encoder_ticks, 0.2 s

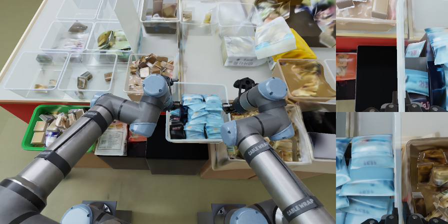R joints -74 -78 -124 -52 93 18, 463 -295 244, 26 13 -96, 0 -99 -14, 11. L joints -109 -90 -112 -51 88 -21, 462 -5 250, 27 -13 -96, 0 -99 13, 11. Camera 37 -8 999, 48 0 -88, 2 -100 1
1209,1165,643,1453,3108,2248,11,808,1024,776,1464,3049,1813,11

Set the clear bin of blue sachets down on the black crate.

1233,1155,611,1494,3103,2271,0,825,1024,736,1501,3043,1829,0
